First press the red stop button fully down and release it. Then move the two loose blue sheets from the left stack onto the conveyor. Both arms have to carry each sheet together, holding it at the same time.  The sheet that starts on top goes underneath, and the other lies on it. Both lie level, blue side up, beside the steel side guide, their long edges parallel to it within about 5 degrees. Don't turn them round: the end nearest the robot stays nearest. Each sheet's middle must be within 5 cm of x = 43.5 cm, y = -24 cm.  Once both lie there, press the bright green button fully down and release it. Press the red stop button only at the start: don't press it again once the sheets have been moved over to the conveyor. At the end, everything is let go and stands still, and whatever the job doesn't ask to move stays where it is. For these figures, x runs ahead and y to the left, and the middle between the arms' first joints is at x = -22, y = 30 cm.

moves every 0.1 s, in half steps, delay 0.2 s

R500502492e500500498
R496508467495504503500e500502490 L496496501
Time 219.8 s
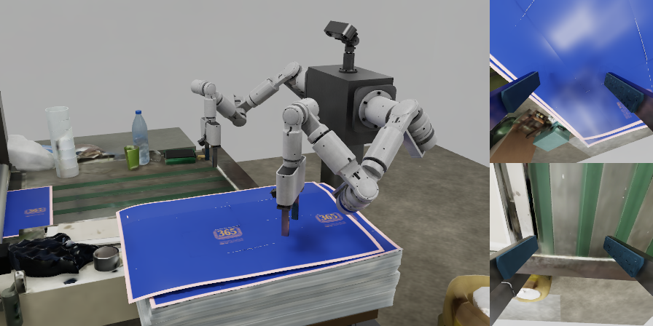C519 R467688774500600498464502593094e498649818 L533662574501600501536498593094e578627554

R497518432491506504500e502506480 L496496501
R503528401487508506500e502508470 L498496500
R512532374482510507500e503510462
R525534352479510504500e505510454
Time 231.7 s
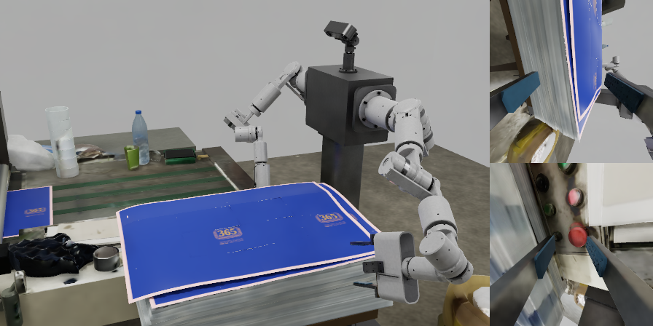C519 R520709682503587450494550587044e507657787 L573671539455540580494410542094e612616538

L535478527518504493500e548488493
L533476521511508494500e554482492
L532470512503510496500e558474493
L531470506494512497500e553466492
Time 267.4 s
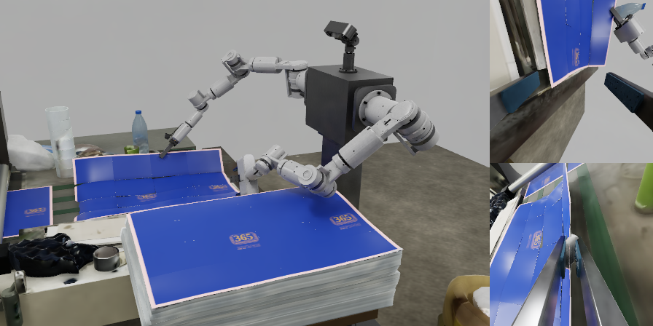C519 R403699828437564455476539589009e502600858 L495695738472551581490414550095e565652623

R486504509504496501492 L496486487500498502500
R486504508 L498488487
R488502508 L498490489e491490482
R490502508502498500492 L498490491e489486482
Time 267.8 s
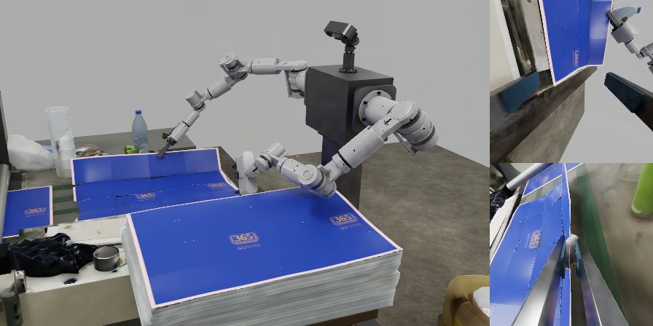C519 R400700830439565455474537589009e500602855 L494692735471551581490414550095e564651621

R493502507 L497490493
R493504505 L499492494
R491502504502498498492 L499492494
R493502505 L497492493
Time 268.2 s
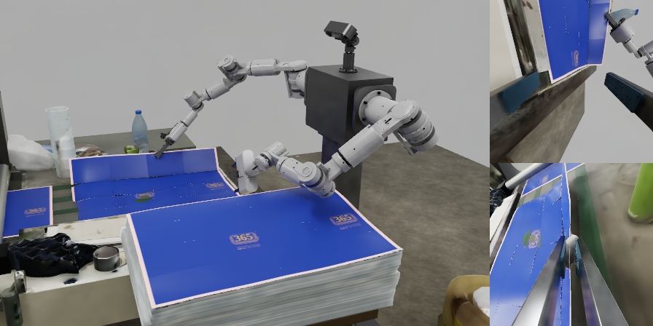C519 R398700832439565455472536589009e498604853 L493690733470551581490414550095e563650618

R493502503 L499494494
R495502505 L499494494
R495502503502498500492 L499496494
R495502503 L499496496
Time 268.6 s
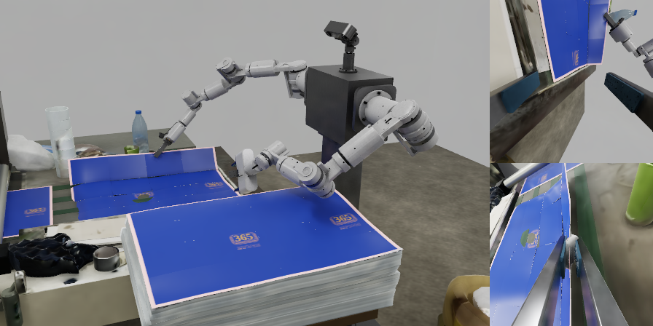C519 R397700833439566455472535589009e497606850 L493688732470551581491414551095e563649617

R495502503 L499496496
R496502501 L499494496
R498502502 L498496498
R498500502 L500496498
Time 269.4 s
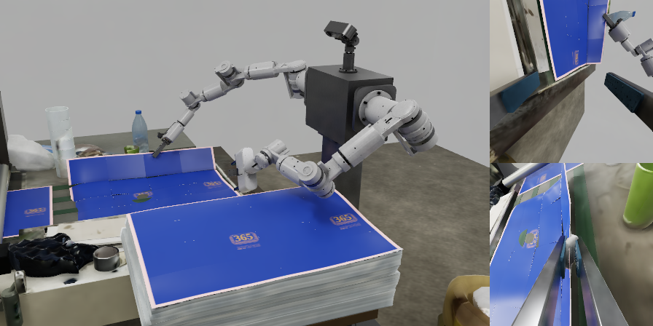C519 R395701834440566455471534589009e495609847 L493687731470551581491414550095e562649615

R498500502 L500496498
R495502503 L500496498e494490491
R496502501 L499496496e494490489
L499496496
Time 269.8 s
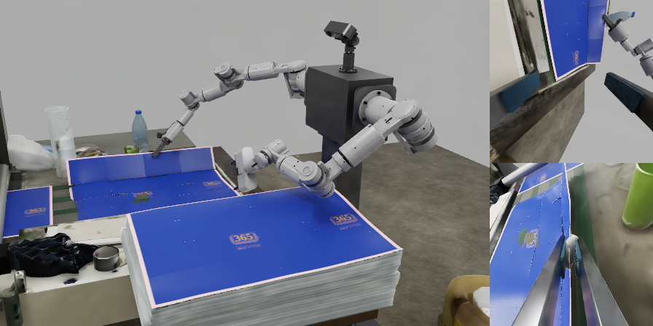C519 R394701835440566455470533590009e495611846 L493686730471551581490414550095e562648614

hold
hold
hold
hold
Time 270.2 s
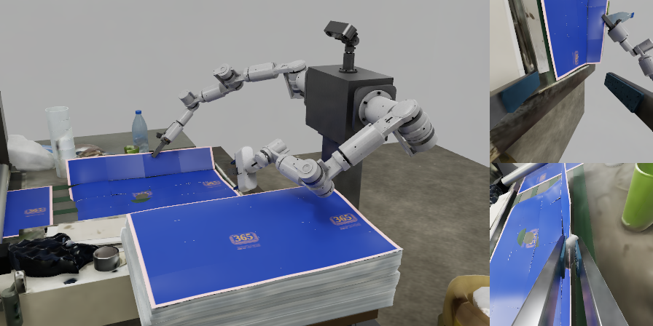C519 R393701835440566455470533589009e494612845 L493685730470551581490414550095e561647613

R500502502500498500532 L497492493500498500460
R499502504500498500532 L497482485500498500460
R500504502500500500523 L498478481500498500461
R500500502500500500510 L498488487500498500474
R499506504504500501520 L496488489500500502487
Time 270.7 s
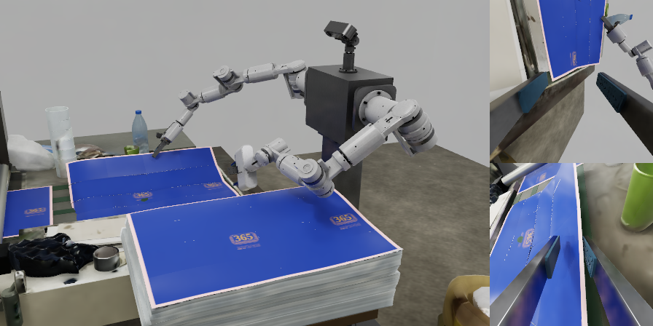C519 R393701836440566455469533589034e494614844 L493683728470551581490414550064e561647611

R499512506506500501520 L495482485500500500495
R499516506506500501511 L496478481
R497510504 L498486487
R499510504504500503520 L498488487
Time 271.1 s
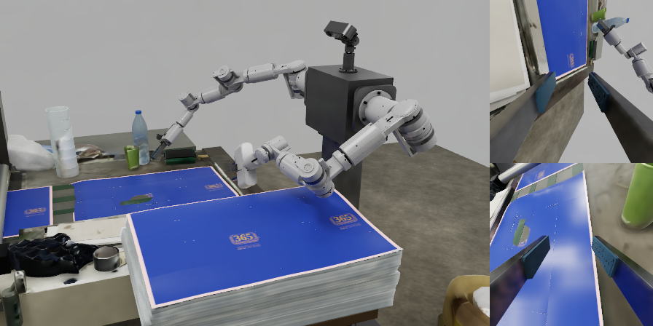C519 R393703836440567457470531590059e494614844 L492680725469551580490414550046e560645608

R499514504507500503520 L497482483
R499514506509500504511 L496480479
R497508506506500503500 L496486487
R497510506504500501514 L496488487500498502500
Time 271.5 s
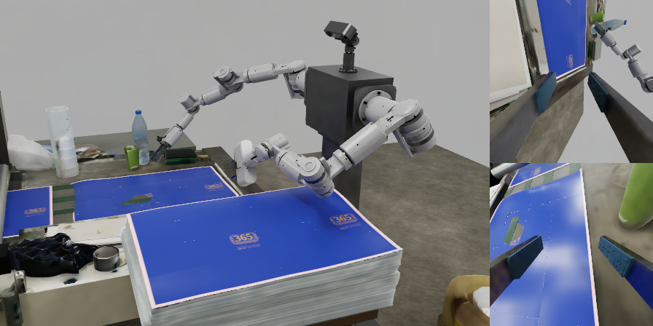C519 R393706837438568460469526592079e494614844 L491676721469551580490414550046e560644605

R497514504508498502514 L498484481
R500516502509498504506 L496482479
R499510504 L496486487
R498510508506502501500 L499488485e505506495
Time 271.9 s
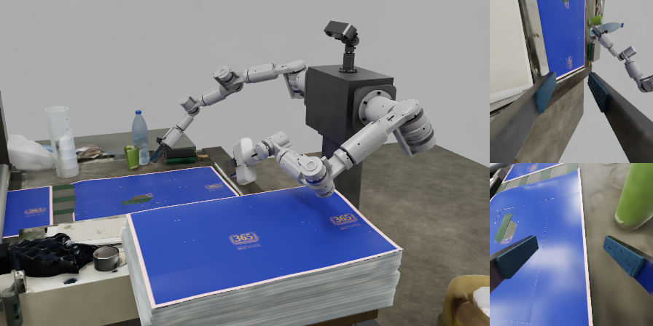C519 R392709837437569463468521593093e494614844 L490673718468551580490414550046e560643602

R497512507508500502500 L498484481e506508491
R497514504507500503500 L498484479
R499510504 L498488487
R497502507506500501500 L498488487502500502500
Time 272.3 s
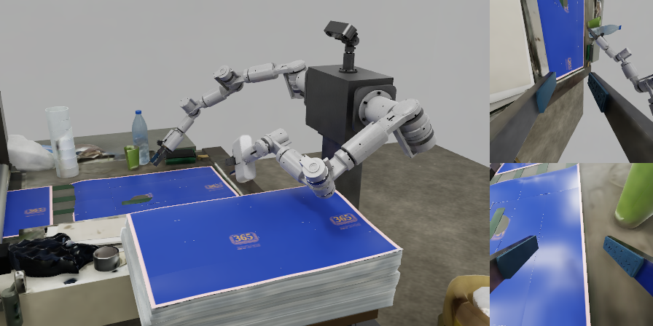C519 R392711838436570467468516594093e494613845 L490669715468551580490414550046e560642600

R494500509508498502500 L497486483
R494498511507500503500 L498486479
R496500509 L499488484
R497488506 L497486483e507508495
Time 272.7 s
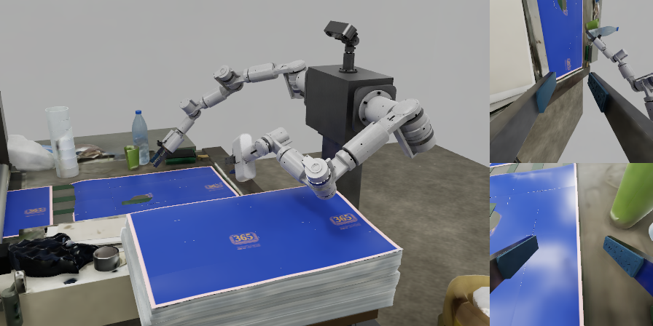C519 R392712840435570470468511594093e494613845 L490667711468550581490414549046e560642598

R500478502 L498484479500498500500e507510495
R498472502 L498484477
R498482502 L497490485
R498482500500500500466 L499492485502500502500
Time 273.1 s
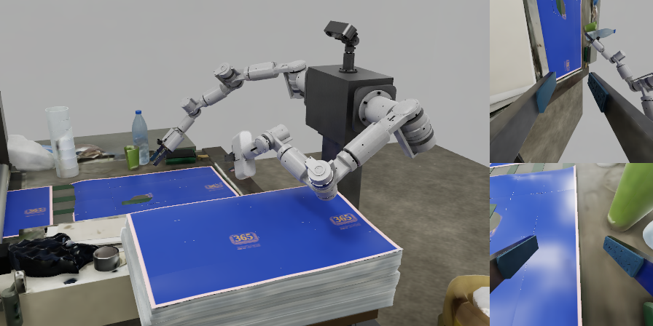C519 R392710840435570471468510594093e495610846 L489663707467549580490413549046e561642596

R498478498500500500466 L498486479
R498474498498500500476 L496484477
R498480498498498500489 L499488485e505506497
R498490500 L499496494e505510505
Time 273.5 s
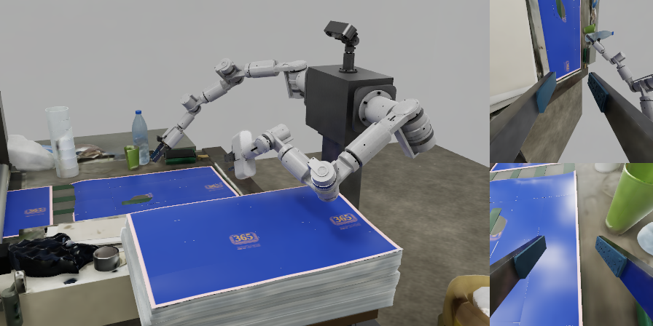C519 R392706840435570471468510594067e495605848 L489661703466549581491413548046e562641593

R498498500
hold
hold
hold
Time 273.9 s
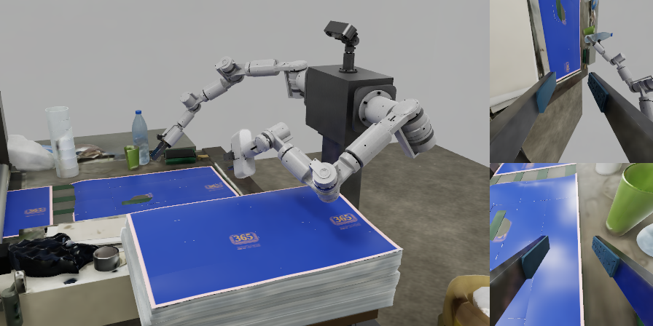C519 R392704839435570470468511594060e495604849 L488659701466549580491413549046e562642592

hold
L497500485e503500493
L489496443496498499500e507496473
L483488389492500500500e514490448
L486476344491504504500e525482425
L497458316491506506500e534474409
L516438301489510512500e542466402
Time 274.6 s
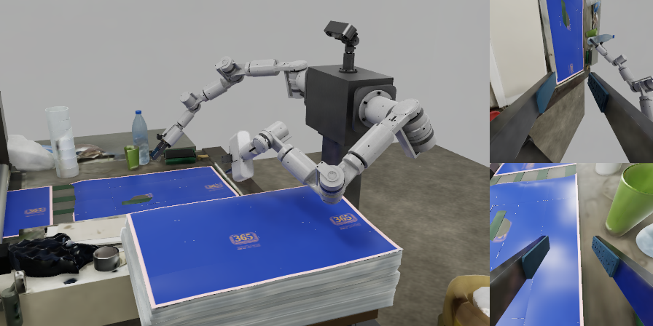C519 R392704839435570470468511594060e495604849 L486658685467551579492415552046e565640585

L539418300490514518500e550462402
L559410312490518522500e557458407
L571410333489520526500e557456417
L574418364489520526500e554460431
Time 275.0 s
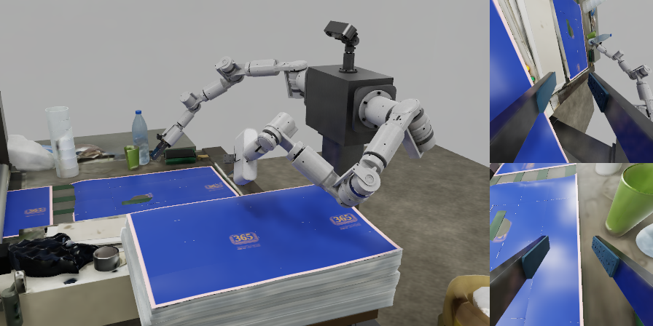C519 R392704839435570470468511594060e495604849 L492643645468553578508419558046e574634565

L564438400490516522500e543468449
L540462443493508513500e526480470
L516486479e510492490
L503496496
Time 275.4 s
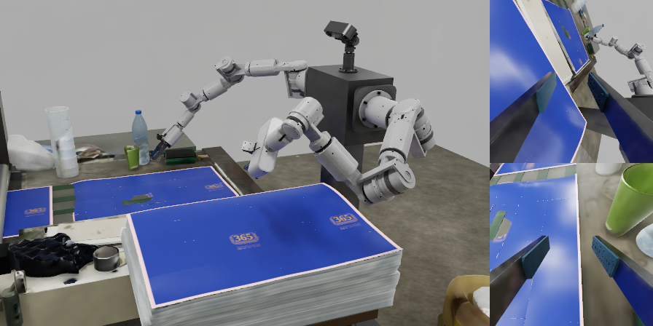C519 R392704839435570470468511594060e495604849 L505628619469554578529427562046e583626552

hold
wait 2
L507512493498502498500e507498495
L526542470496504491500e526494483
L557576440493508482500e554488466
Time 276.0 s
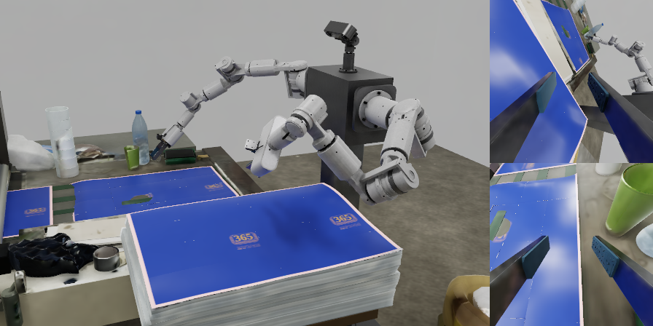C519 R392704839435570470468511594060e495604849 L507627618469554578530428562046e586625550

L587600409495508473500e579480452
L618608387501506465500e602470449
L646602368505502464500e620460448
L665580363512494468500e633450457
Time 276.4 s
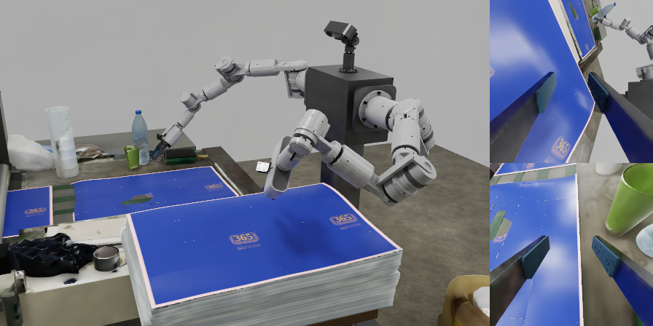C519 R392704839435570470468511594060e495604849 L518641606480560577526427563046e594623545

L684558361518486471500e645442467
L687532367519476477500e646434482
L682508381519468487500e641430497
L671490395515464495500e630430511
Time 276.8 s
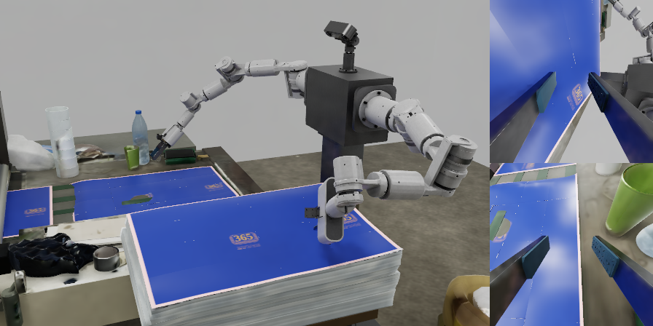C519 R392704839435570470468511594060e495604849 L558660574491555583503417556046e625611536

L654478412511464498500e610436522
L627474433506468503500e589444526
L595476453501474504500e567456523
L554484474500484502500e540474516
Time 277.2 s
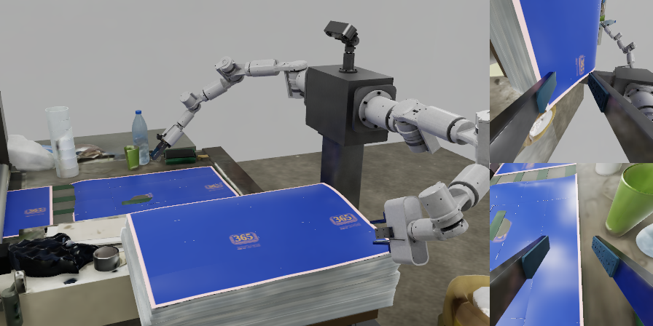C519 R392704839435570470468511594060e495604849 L592657554472547584489412546046e650597538

L520494492500494500500e515492507
hold
hold
hold
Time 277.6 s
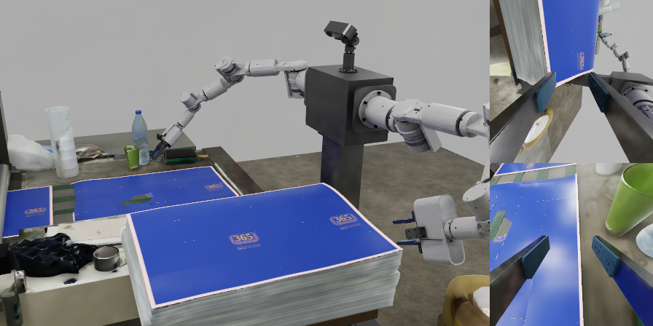C519 R392704839435570470468511594060e495604849 L602655549463547581485412544046e659592541

hold
R500502490498500500500e500500500
R499508455494500501500e499502496
R500514408485500501500e496504491
R505514362479500502500e492506486
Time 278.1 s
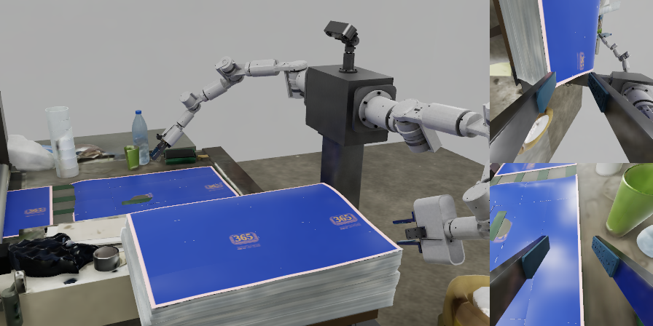C519 R392704838435570469468511594060e495604848 L602655549463547580485412544046e659592541

R513512329475502501500e491506484
R522504313474502499500e491510482
R541492288472500497500e490510478
R559480283473498495500e489510475
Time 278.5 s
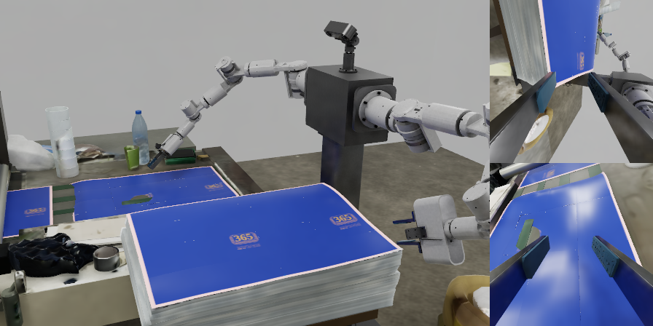C519 R394707807434563459468526591060e494606845 L602655549463547580485412544046e659592541

R575468284473498493500e489512475
R589458297475498491500e489512475
R601450316478494490500e490510476
R602444341483492491500e490508478
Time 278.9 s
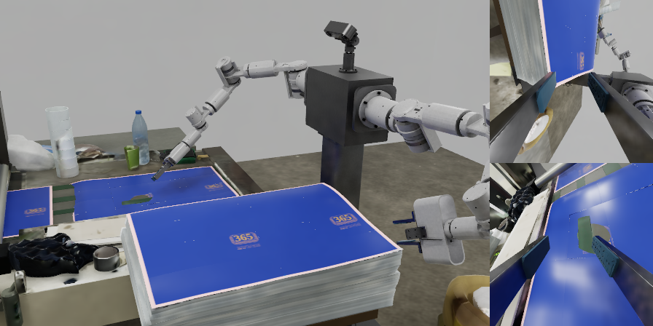C519 R407702761437557447469545584060e491608840 L602655549463547580485412544046e659592541

R599446371488494489500e492508480
R587454401489494492500e493506482
R566466431493494495500e494504487
R538478463e497502493
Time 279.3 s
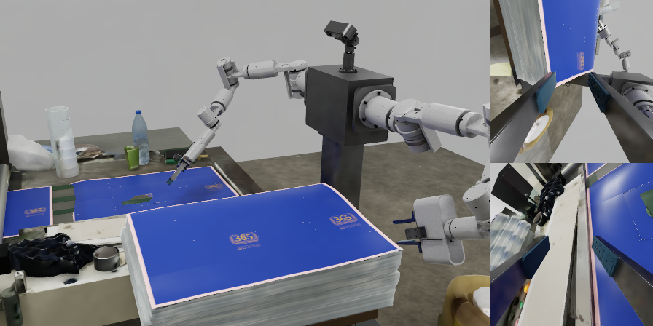C519 R429691729444554437469557576060e490610836 L602655549463547580485412544046e659592541

R515492487e498500498
hold
hold
hold
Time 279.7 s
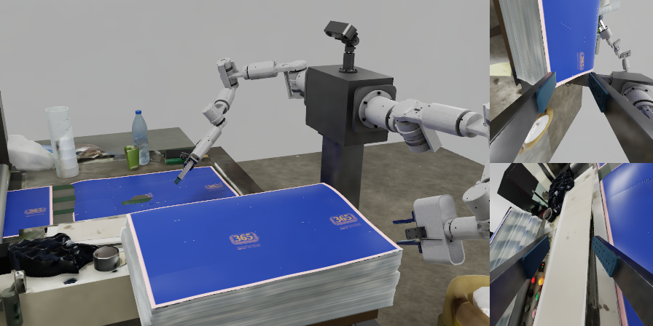C519 R436687722447554435468559574060e489610834 L602655549463547580485412544046e659592541

hold
R514504478498498498500e496508489
R558510424494492497500e493538462
R613512359487484493500e493580429
R660500315480482490500e505616403
R682472301470490486500e527640385
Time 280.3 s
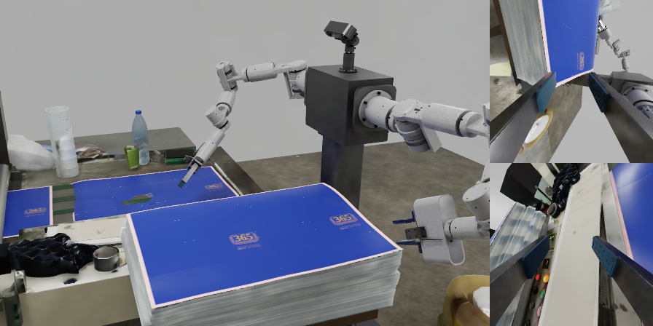C519 R444688711450553431466561571060e489617828 L602655549463547580485412544046e659592541

R677436316461498482500e552646380
R647412353458508477500e575638388
R604406398462516476500e586616403
R561422439470518478500e578584424
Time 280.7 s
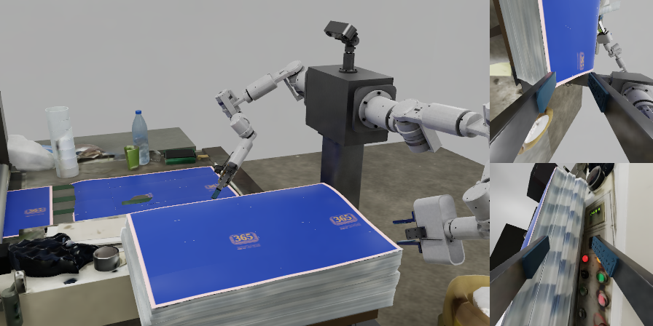C519 R476682676459541419468577555060e493641808 L602655549463547580485412544046e659592541

R528452471483514484500e552548455
R510482490493506493500e522518482
hold
hold
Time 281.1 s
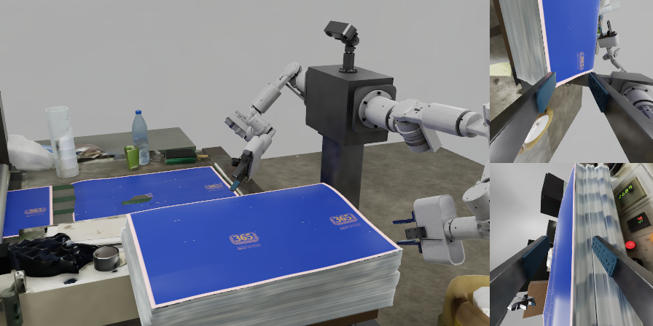C519 R491665661455529416486591539060e508659792 L602655549463547580485412544046e659592541

hold
hold
L500510502498500500519
L499522506494500499519
L498528508492500498510
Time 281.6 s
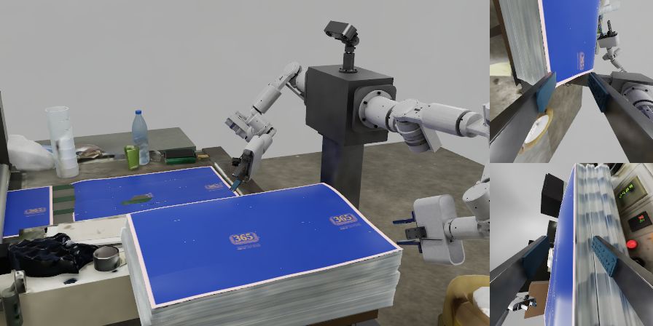C519 R492665660455529416487591538060e509659792 L602655549463547580485412545050e659592541

L498528508494500499500
L498526508494500499500
L498524508494500497500
L499524506494500497500
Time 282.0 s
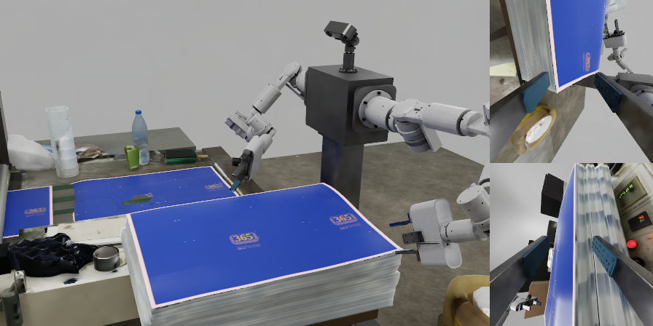C519 R492665660455529416487591538060e509659792 L601661550463551578484414549064e660591541

L498528508494500499500
L498528508494500499500
L498526508494500499500
L500526508494500499500
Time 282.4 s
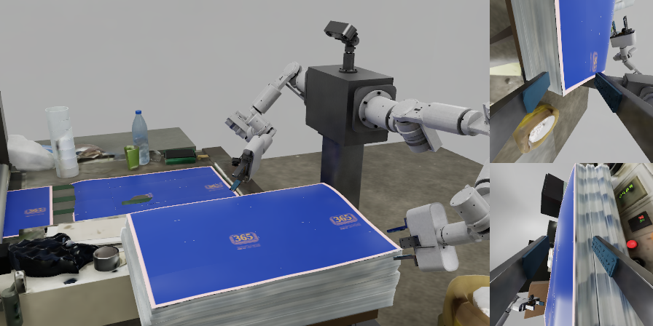C519 R492665660455529416487591538060e509659792 L601666552464555576483416552064e661590542

L501524506494500499500
L499526506494500497500
L498526508494500497500
L498528508492500498500
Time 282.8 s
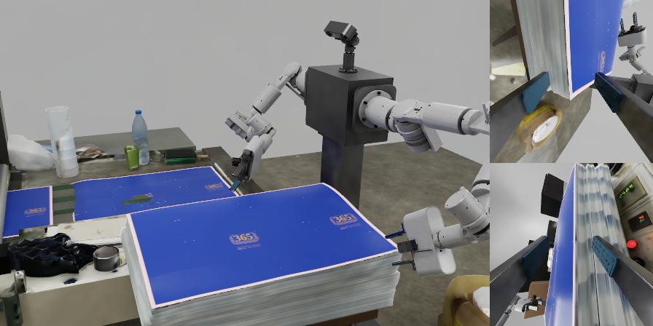C519 R492665660455529416487591538060e509659792 L601672554465558573482419556064e662589542

L498528508492500498500
L498526508494500499500
L499524506496500499500
L498518512
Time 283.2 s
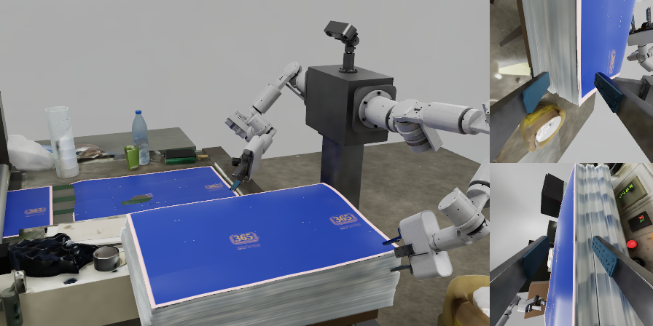C519 R492665660455529416487591538060e509659792 L600677555466562570481422560064e662589543

L495512517
L496508509500500500495
L500504502500500500495
L500502500500500500493
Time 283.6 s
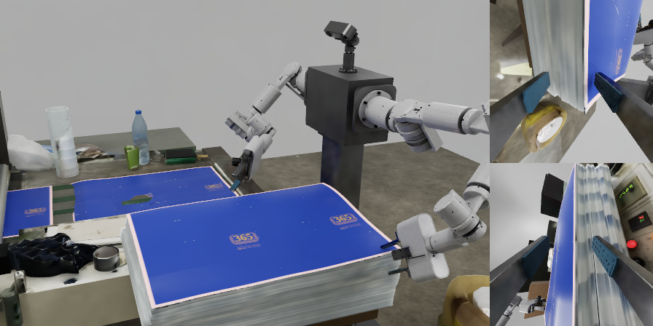C519 R492665660455529416487591538060e509659792 L600681558466564569480423561063e663589543

L500500500500500500493
L500500500500500500493
L500500500500500500493
L500500500498500500493
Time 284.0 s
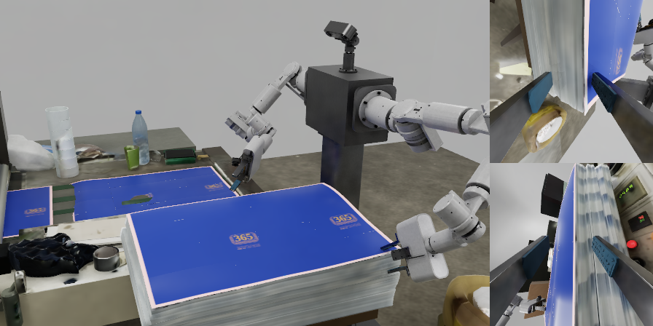C519 R492665660455529416487591538060e509659792 L600681558466563570480423561056e663589543

L500500500498500500493
L500500500500500500493
L500500498500500500493
L500502498500500500493
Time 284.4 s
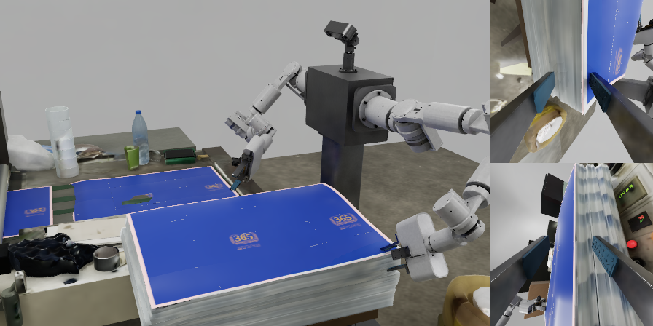C519 R492665660455529416487591538060e509659792 L600681558466564569480423561048e663588543

L500502500500500500493
L503500493500500500493
L509500483498500500493
L508500481498500500493
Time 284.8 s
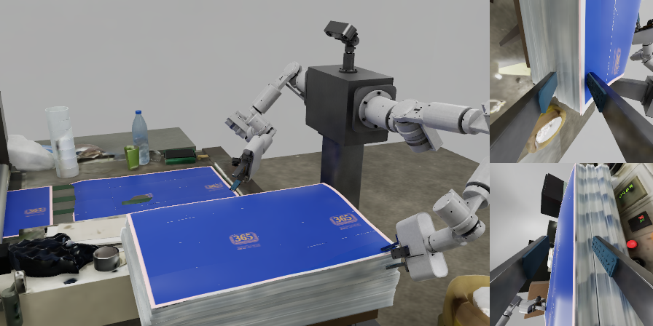C519 R492665660455529416487591538060e509659792 L600680558466563570480423560042e663589543

L508502481500500500493
L505502483500500500493
L505502485500500500495
L504500491
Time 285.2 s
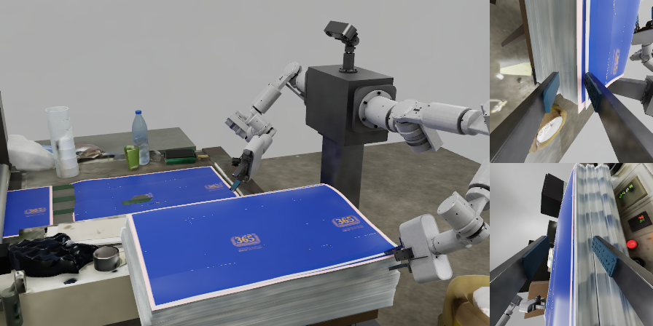C519 R492665660455529416487591538060e509659792 L601680555466563570480423560035e662589542

L503488494510500502511
L503476496521502506512
L500480500519500506506
L500478502521500506500
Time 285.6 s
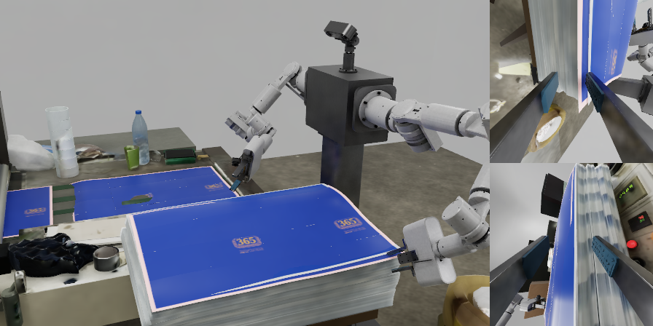C519 R492665660455529416487591538060e509659792 L602679552465559572481420557042e659591541

L500472498525500509500
L500478500519500506500
L500492502508500502500
hold
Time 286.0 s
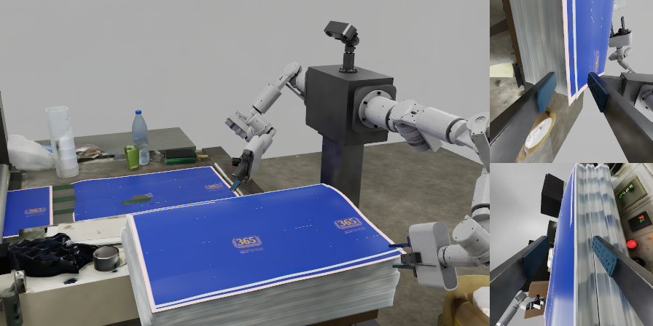C519 R492665660455529416487591538060e509659792 L602674552462545581486411543045e652597538

hold
hold
L496504509
L492508521
L491510525
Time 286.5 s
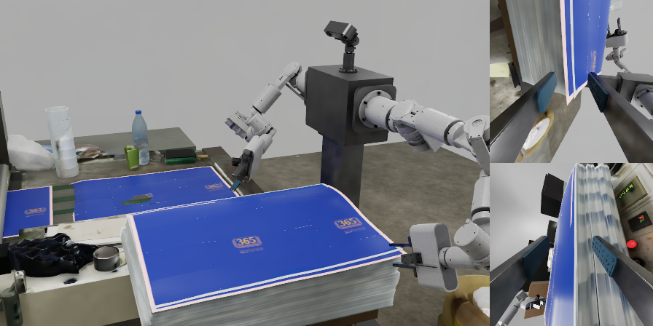C519 R492665660455529416487591538060e509659792 L602673552462544582486410542045e651598538

L494510521
L495508517
L498494512
L499482506
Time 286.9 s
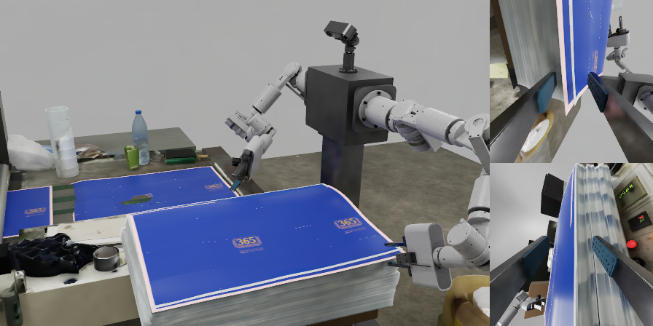C519 R492665660455529416487591538060e509659792 L600675556462544582486410542045e652597538

L500476502500500500488
L500474500500500502488
L500472500500500502494
L500472500
